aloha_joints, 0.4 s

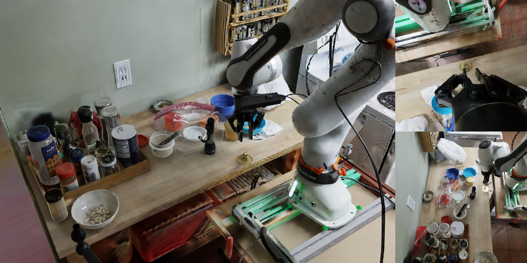R joints 6 -26 11 -170 15 133 18, 249 84 108, -20 5 -98, 25 97 0, 33. Camera -549 781 915, 68 -42 -60, -53 -85 0
[0.101, -0.458, 0.186, -2.974, 0.253, 2.329, 0.309, 0.38]

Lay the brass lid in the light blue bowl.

[0.122, -0.311, 0.190, -2.989, 0.207, 2.482, 0.139, 0.38]
